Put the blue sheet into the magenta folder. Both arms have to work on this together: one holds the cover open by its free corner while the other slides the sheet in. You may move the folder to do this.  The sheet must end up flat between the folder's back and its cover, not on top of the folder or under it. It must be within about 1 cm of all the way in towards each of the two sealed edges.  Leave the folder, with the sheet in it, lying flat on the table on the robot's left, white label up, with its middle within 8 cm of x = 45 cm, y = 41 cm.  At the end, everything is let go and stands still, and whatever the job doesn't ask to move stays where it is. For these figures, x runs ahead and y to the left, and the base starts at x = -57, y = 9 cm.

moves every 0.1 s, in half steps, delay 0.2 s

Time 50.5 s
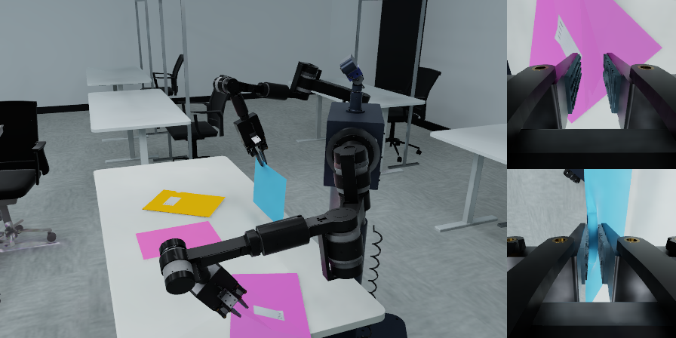C520 R510656688534593515415537463008 L494695503539579547436560452018 E500536

L502492500500500500493
hold
hold
hold
hold
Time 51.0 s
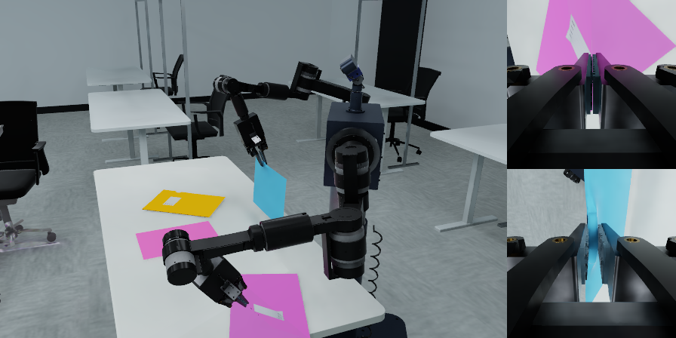C520 R510656688534593515415537463008 L495691505539579547436560452000 E500536

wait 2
L497500507500502500508
L495500513498506502500
L489500527499514504500
L485498538499520504500
R500502500 L479496555497528507500
R500502498 L475496568496534509500
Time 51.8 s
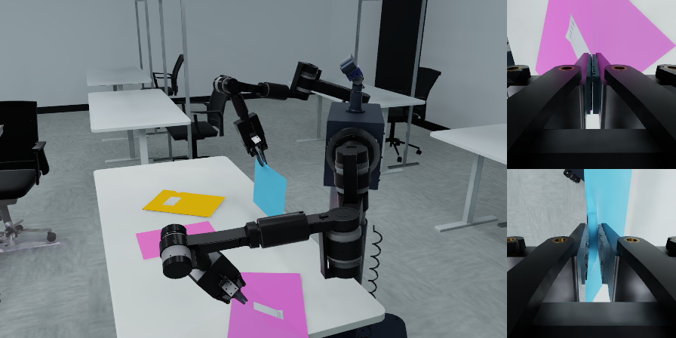C520 R510656688534593515415537463008 L494691508541580544432559456000 E500536

R500500498502500498500 L475496577496540511500
R502500498 L474496583496542511500
L477496586496542511500
L480496590498544513500
R500502498 L484496589500544512500
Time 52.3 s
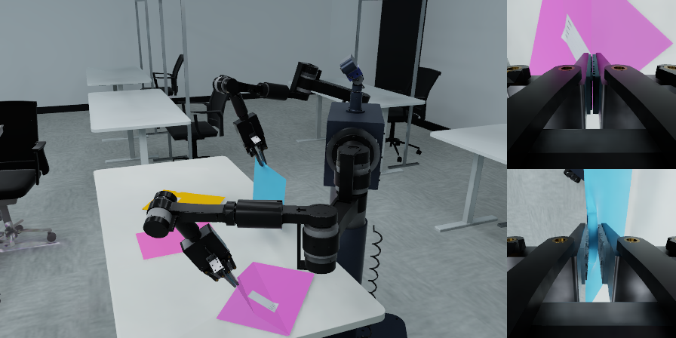C520 R510656688535593515415538463008 L488690527545585526416551481000 E500536

R502500498 L486496591500542510500
R502500498 L490496592500542512500
L494498591502544512500
R500500498 L501498592502544512500
R500500498 L502498591502542512500
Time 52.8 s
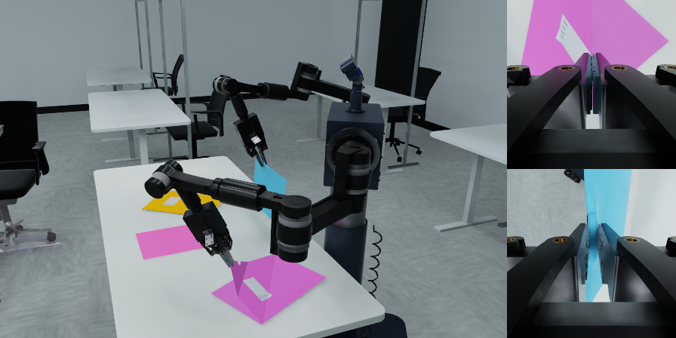C520 R510656687535593515415538463008 L484689551543590508410541516000 E500536

R501500496 L506498591504542511500
L510498590506544511500
L514498587506544509500
R500500498 L516498589506542509500
R502500498 L520498588508542509500
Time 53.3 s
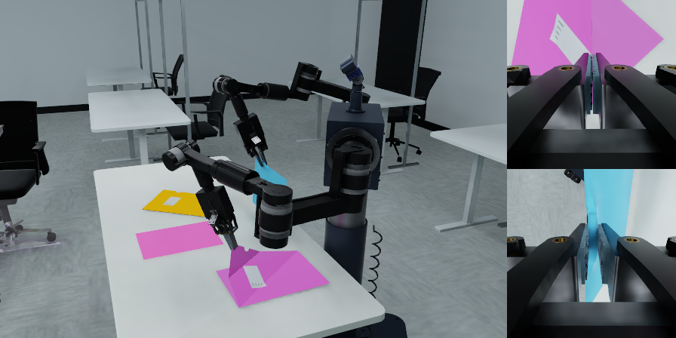C520 R510656687535592516415538463008 L486689575534594497421530553000 E500536

R502500498 L522498585510542508500
R500500498 L525498581510542508500
R500500498 L529498580510544508500
R502500498 L530500577509544506500
R501500496 L532500575509542504500
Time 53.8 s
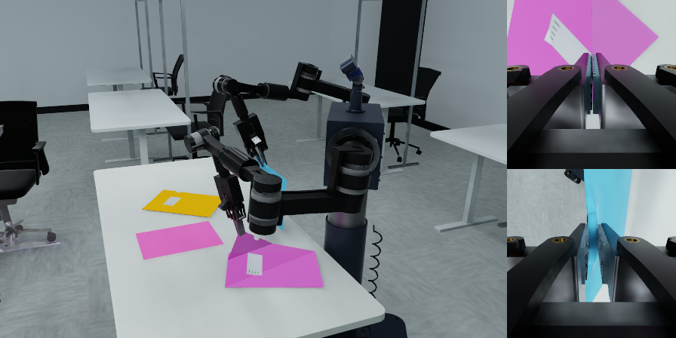C520 R510656686535592515415538463008 L491688598524597493447519583000 E500536

L533500573511542504500
L535500572511542504500
R502500498 L538500568511542502500
R502502498 L540500565513542501500
R500500498 L539500561513540501500
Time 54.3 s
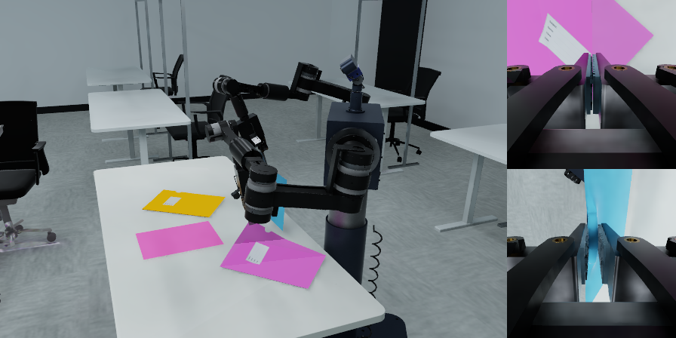C520 R510656686535592515415538463008 L500688618517598495484508598000 E500536

R500500498 L541500559512542500500
R502500498 L540500553510540498500
R502500498 L536500548508534498500
L528500539508528498500
L523500530506522499500
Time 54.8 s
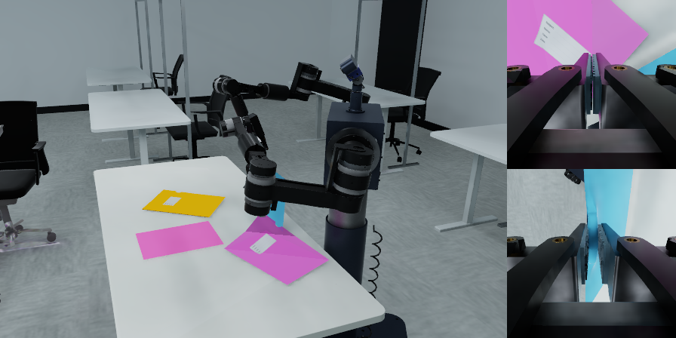C520 R511656686535592515415538463008 L510688633516599499523497597000 E500536

L516500517504514499500
L510500510504508499500
L503500505
hold
hold
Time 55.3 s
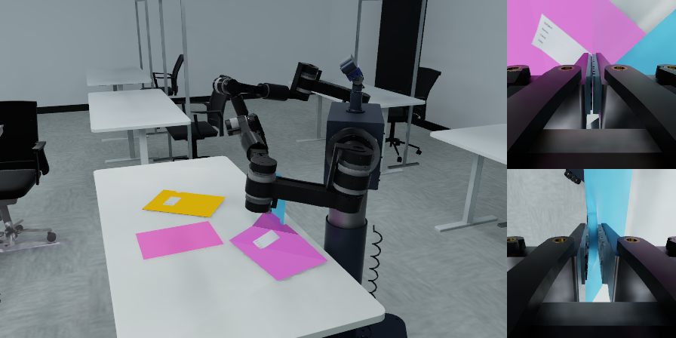C520 R511656685535592515415538463008 L515688639517598501537492593000 E500536

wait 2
L504502497500504500500 B503496505
L507500494 B505492511
L507500494500504500500 B507488516
L507500494500506500500 B508485518
L507500493 B508484519
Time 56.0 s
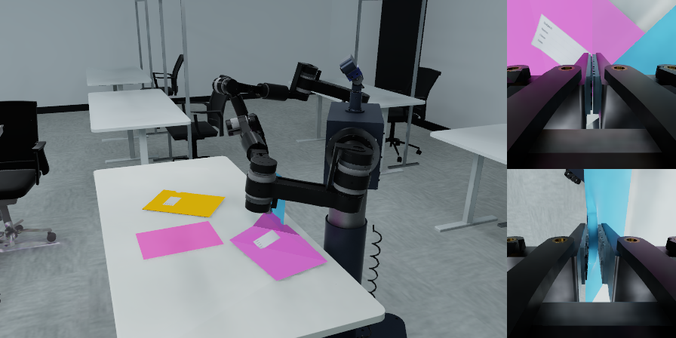C520 R510656686535592516415538463008 L515688639517598501538492592000 E500536

L507500493500504500500 B508484520
L507500493500506500500 B508483520
L507500493500506500500 B508483520
L507500493 B507483520
L507500493498504500500 B507483520
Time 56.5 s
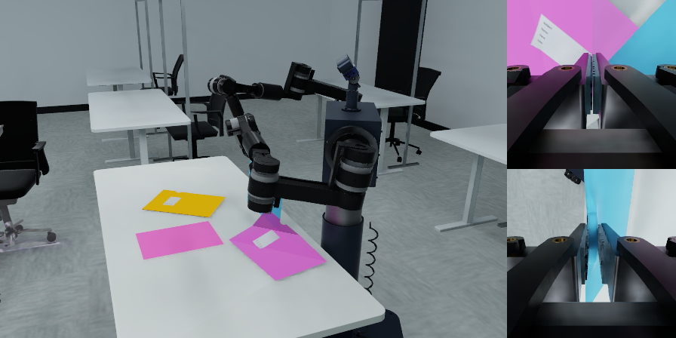C520 R505656687534592517417538459008 L515688639517598501539492592000 E500536

L505500493498506500500 B507484520
L507500493500506500500 B507484520
L507500493 B507484520
L505500493500504500500 B507483521
L505500493500506500500 B507483521
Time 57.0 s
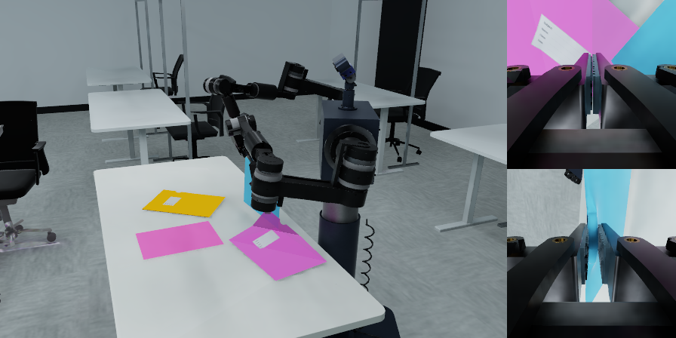C520 R501656688533592519419538455008 L515688639517599501538492592000 E500536

L507500493500506500500 B508483521
L508500493 B508483520
L504500496 B505488515
B503492509
hold
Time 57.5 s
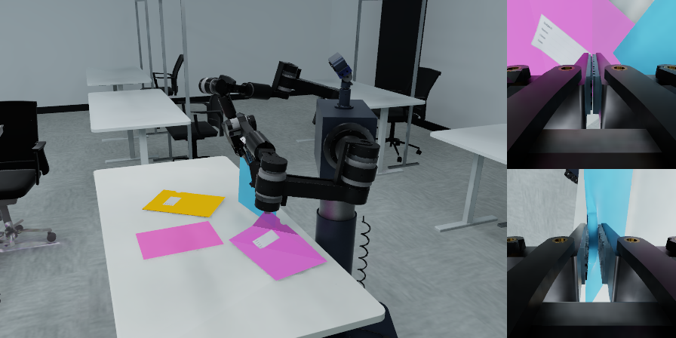C520 R497656689532592521422538451008 L514688639517599501538492592000 E500536

hold
hold
hold
hold
hold
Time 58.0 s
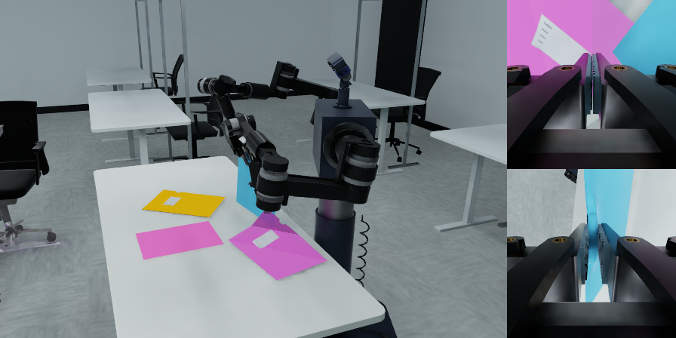C520 R496656689532592521422538450008 L514688640517599501537492593000 E500536

hold
hold
hold
hold
hold
hold
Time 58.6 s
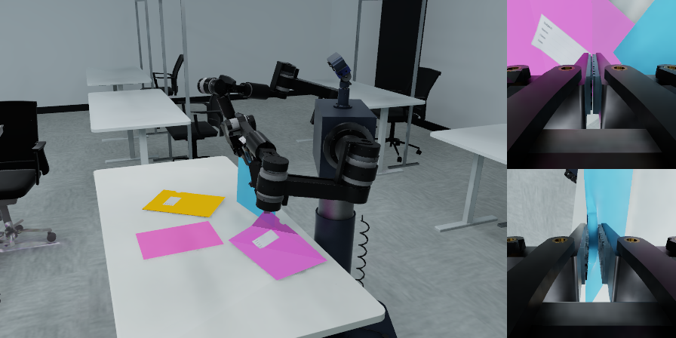C520 R496656689532592521422538450008 L514688640517599501536492593000 E500536

hold
hold
hold
hold
hold
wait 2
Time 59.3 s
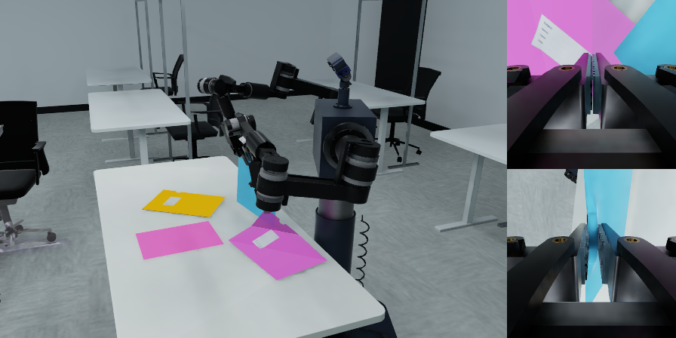C520 R496656689532592521422538450008 L514688640517599501536492593000 E500536

hold
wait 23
R498504498
R496506498500498500500
R498512502
R500520506498498502500
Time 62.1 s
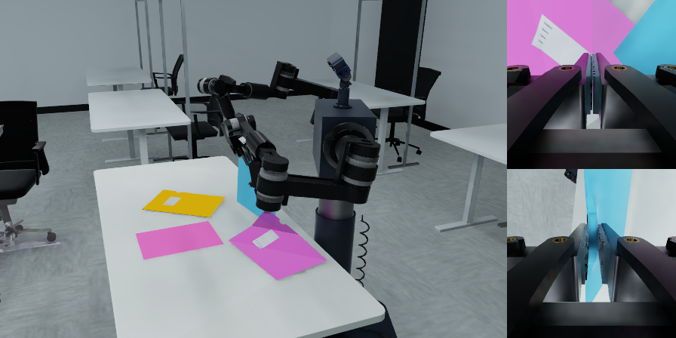C520 R496657689532592521422538450008 L514688640517599501536492593000 E500536

R515524515
R529524523
R543524532498498502500
R556524540
R562528544496498504500
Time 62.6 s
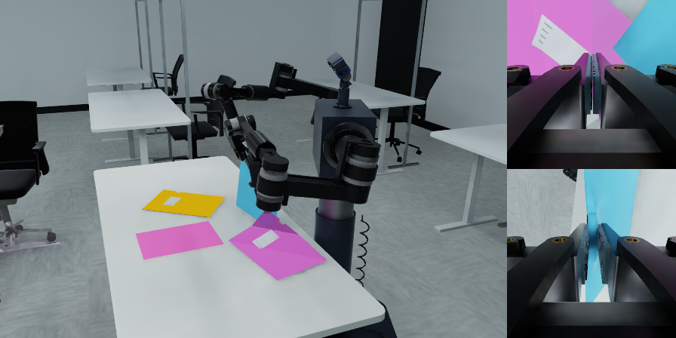C520 R500662693530593521423537448008 L514688640517599501536492593000 E500536

R562530546494500506500
R562536542494500506500
R561544538494500508500
R557554530494500508500
R555560524494500508500
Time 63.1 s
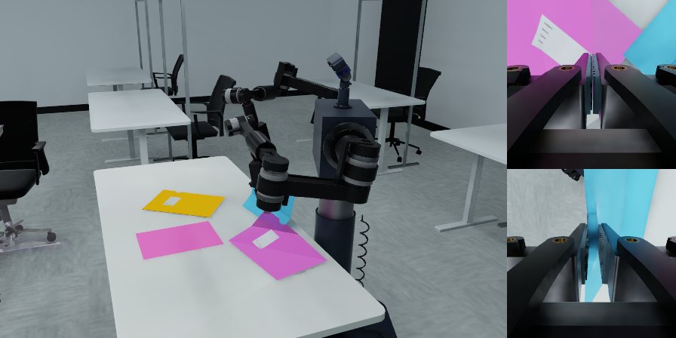C520 R516671703525595517421530446008 L514688640517599501536492593000 E500536

R552568510492500508500
R546572498492500508500
R537574485496500508500
R533572475496500506500
R527564469
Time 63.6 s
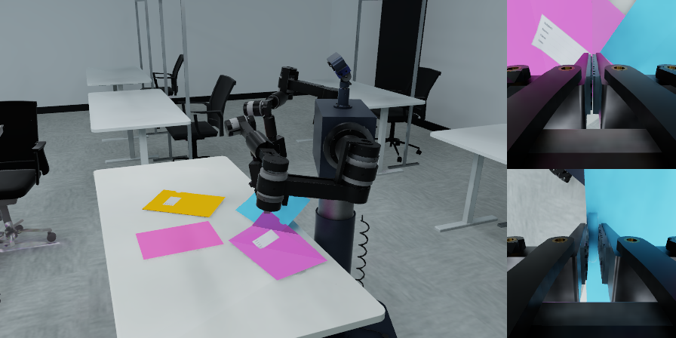C520 R530689706517598512419520445008 L514688640517599501536492593000 E500536

R519558465
R516548459498500502500
R516538455
R516526449498498502500
R520520441496498504500
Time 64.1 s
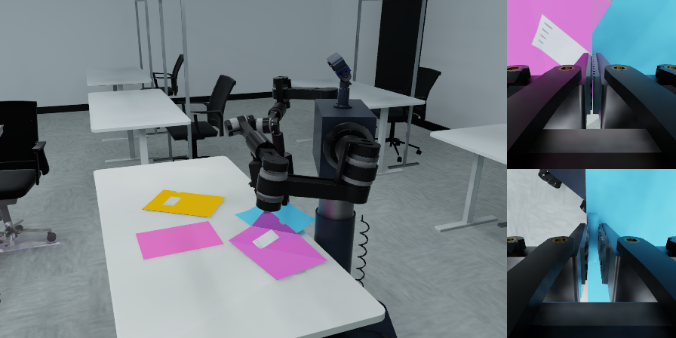C520 R535704697513599510418517446008 L514688640517599501536492593000 E500536

R520516439496498504500
R516514437496498504500
R509512436494496506500
R505510436494496506500
R503508434494496504508
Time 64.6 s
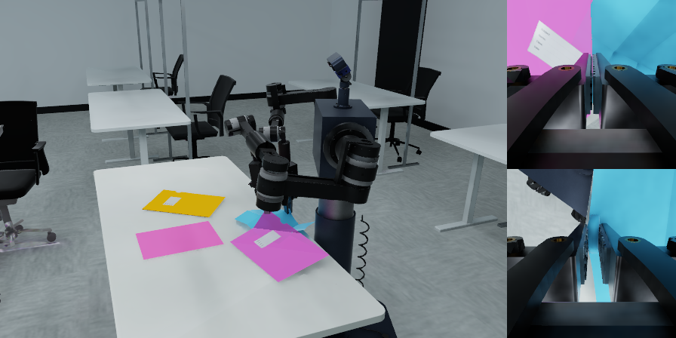C520 R537709683508599509416511448009 L514688639517598501537493593001 E500536

R501508432494494504500 L500500502500500500508
R499508432494496504500
R499506434494498504500
R497506436494498506500 L500498500500500500508
R498508438494498506500 L500496500502500500508
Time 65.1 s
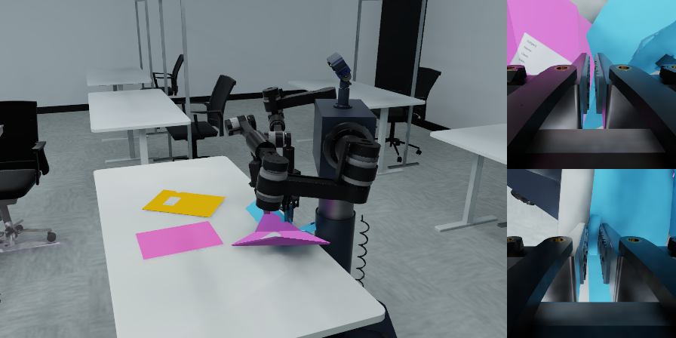C520 R536712666503600505416505446010 L514688639517599500538493592004 E500536

R498508440494500504500 L498494500
R496506442496500504500 L500494500500500500508
R496504446496498506500 L500496500
R498504448496500506500 L500496500
R498504454 L500496502500500500508
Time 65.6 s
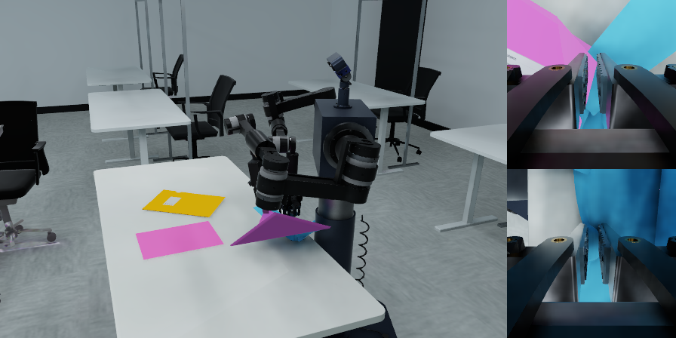C520 R536714651498600501417499444009 L513687638517599501538493592008 E500536

R498504460496500502500 L500496502
R497502470
R497500476 L502500500502498500508
R497500482
R499500486
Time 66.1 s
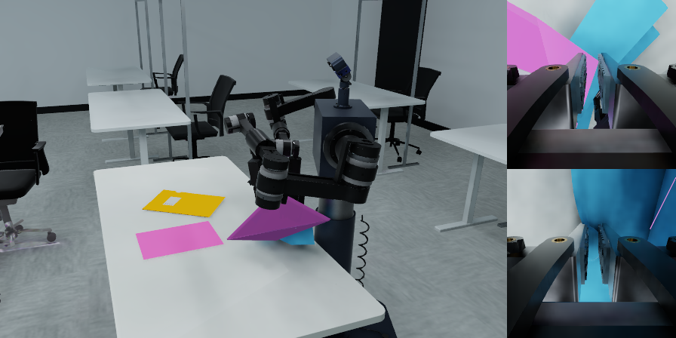C520 R535715640496600498417495445009 L513686638516599501539493592011 E500536

R500500492
hold
hold
hold
hold
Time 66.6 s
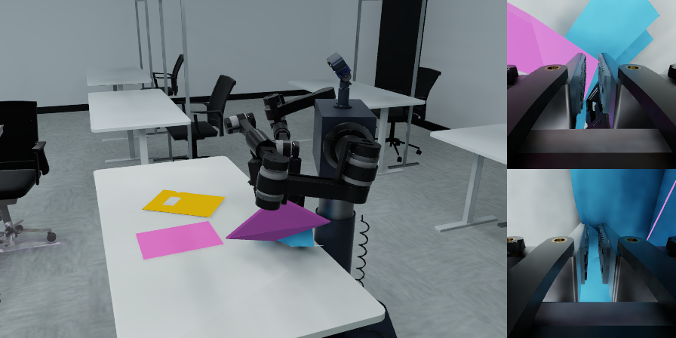C520 R535715638495600498417495445009 L513686638517599501538492592011 E500536

hold
hold
hold
hold
hold
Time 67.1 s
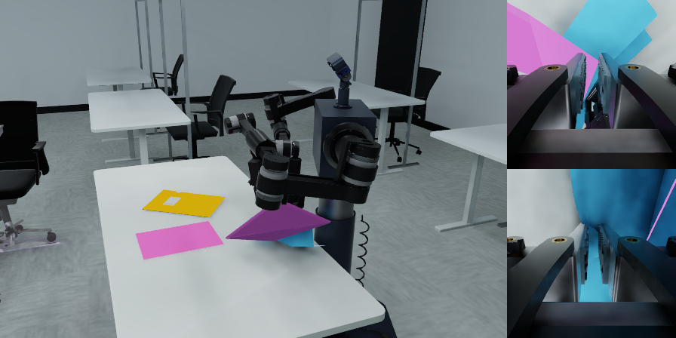C520 R535715638495600498417495445009 L513686638517599501538492592011 E500536

hold
hold
hold
hold
hold
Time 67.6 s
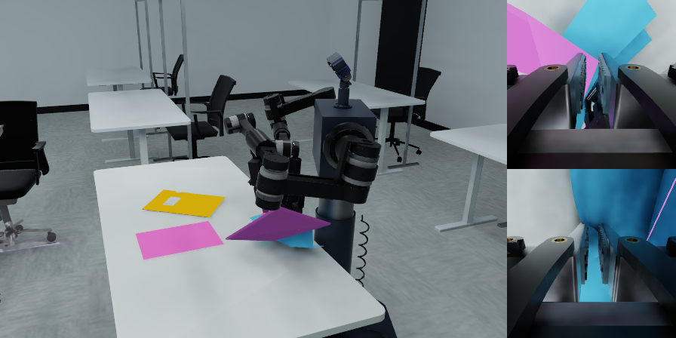C520 R535715638495600498417495445009 L513686638517599502537492592011 E500536

hold
hold
hold
hold
hold
